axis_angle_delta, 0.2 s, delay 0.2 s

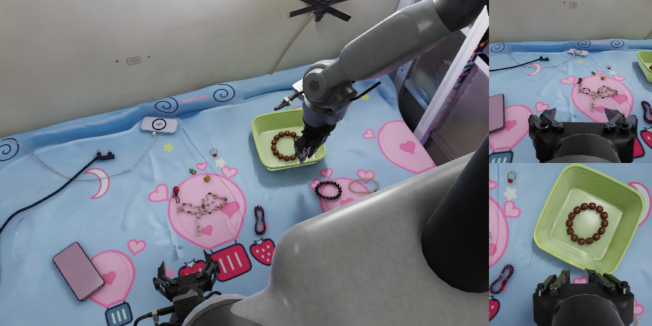R 451 -162 85, 6 1 -100, 26 -96 0, 28. L 302 218 130, 81 -11 -57, -13 -99 1, 89. Camera -52 227 1041, 49 -21 -85, -39 -92 0

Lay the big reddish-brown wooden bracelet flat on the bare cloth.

right position: 6.6 2.9 -1.9; rotation: 0.00 0.07 -1.00 30.1; gripper: 2.8
